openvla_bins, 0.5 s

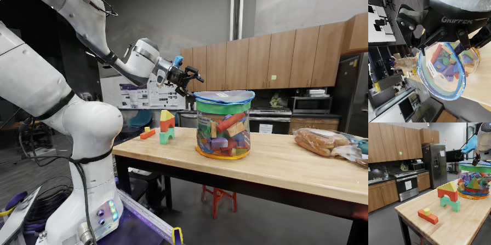R 75 -164 659, 88 45 13, -41 60 68, 88. Camera 308, -4 -98 -21

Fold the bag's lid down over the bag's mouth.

101 95 120 128 128 128 255
